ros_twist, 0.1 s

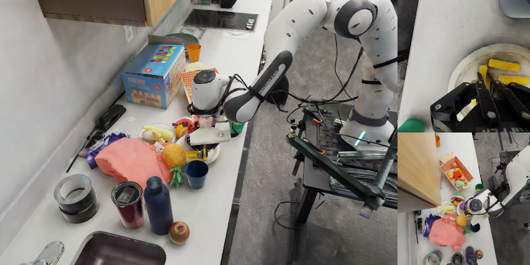R 583 315 17, 0 0 -100, 92 39 0, 11. Camera 378 1057 850, 21 -70 -68, -96 -29 -1

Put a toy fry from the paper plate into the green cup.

twist: {linear: {x: 0.016, y: -0.001, z: 0.007}, angular: {x: 0.05, y: -0.04, z: 0.03}}
gripper: {position: 0.000}
